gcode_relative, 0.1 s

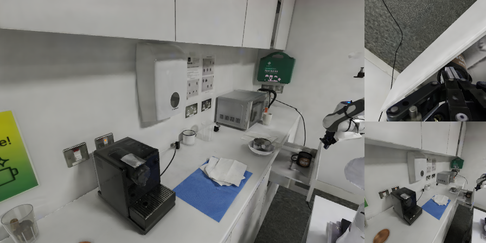R 633 169 18, 26 8 -96, -68 73 -12, 1. Camera -785 232 600, 71 60 -36, 65 -76 0

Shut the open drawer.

G91 G1 X0.2 Y-5.1 Z-9.2 A2.4 B0.8 C3.1 S0.0
